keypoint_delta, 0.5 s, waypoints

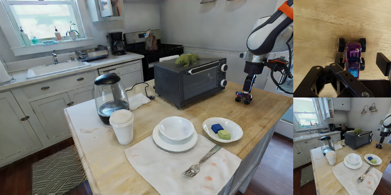R 490 363 655, -1 100 -2, -67 -2 -74, 65. Camera 413, -3 47 88, 100 7 0

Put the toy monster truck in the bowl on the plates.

R500508507473498472531501537
